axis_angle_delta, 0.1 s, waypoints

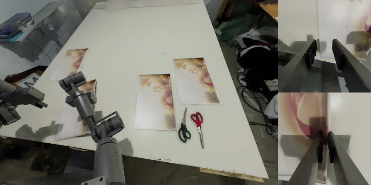R 458 -66 52, 0 0 -100, 27 -96 -1, 8. L 382 165 204, 0 0 -100, 27 -96 0, 27. Camera 179 -565 776, 51 17 -84, 14 -98 -12

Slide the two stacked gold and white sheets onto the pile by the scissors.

right position: 0.3 -1.0 2.0; rotation: -0.51 -0.11 -0.85 0.5; gripper: 0.0
left position: 0.0 0.0 0.1; rotation: 0.67 0.27 0.69 0.1; gripper: 2.7
